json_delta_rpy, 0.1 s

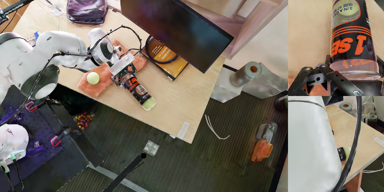R 599 -88 30, 3 -71 -71, -100 -4 0, 76. Camera 446 -385 1208, 14 16 -98, 77 -64 0

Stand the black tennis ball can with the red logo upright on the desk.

{"arm": {"position": {"x": 0.6, "y": -0.3, "z": 3.4}, "rotation": {"roll": 0.7, "pitch": 0.0, "yaw": -0.4}, "grip": 0.40}}
